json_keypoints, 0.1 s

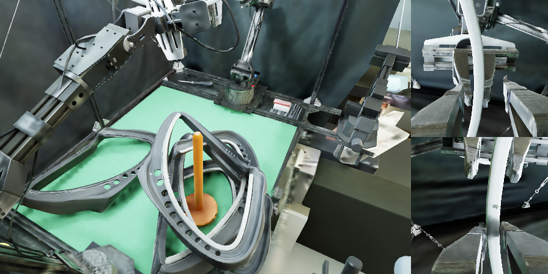R 16 -48 533, -2 100 -4, 20 4 98, 11. L -23 -1 543, -6 -100 -5, -32 6 -95, 33. Camera -335 523 723, 34 -65 -68, -89 -47 1
{"right": {"points": [18.6, -167.6, 537.5, 13.0, -48.3, 518.1, 19.2, -47.1, 548.0]}, "left": {"points": [-16.7, 118.5, 548.7, -31.8, 0.6, 517.8, -15.0, -2.9, 567.9]}}

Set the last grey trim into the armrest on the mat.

{"right": {"points": [18.6, -167.6, 537.6, 14.0, -48.1, 523.3, 18.1, -47.3, 542.9]}, "left": {"points": [-18.1, 103.4, 549.0, -32.9, -14.8, 519.1, -16.7, -17.8, 568.7]}}
